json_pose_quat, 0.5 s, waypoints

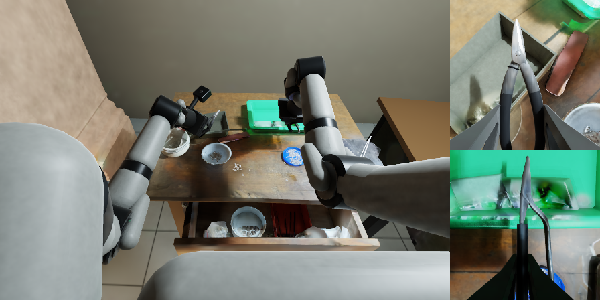R 651 -158 96, 38 0 -92, 0 -100 0, 10. L 652 130 76, 52 -44 -73, -66 -75 -2, 40. Base. Camera 62 57 574, 69 0 -72, 0 -100 0
{"right": {"position": [0.651, -0.158, 0.096], "rotation": [0.002, 0.981, -0.002, 0.196], "gripper": 0.010}, "left": {"position": [0.652, 0.130, 0.076], "rotation": [0.120, 0.870, -0.329, 0.346], "gripper": 0.040}, "base": [0.000, 0.000, 0.000]}

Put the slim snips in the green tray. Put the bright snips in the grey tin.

{"right": {"position": [0.651, -0.159, 0.095], "rotation": [0.004, 0.979, -0.001, 0.202], "gripper": 0.000}, "left": {"position": [0.653, 0.130, 0.076], "rotation": [0.119, 0.871, -0.328, 0.345], "gripper": 0.029}, "base": [0.025, 0.001, 0.000]}
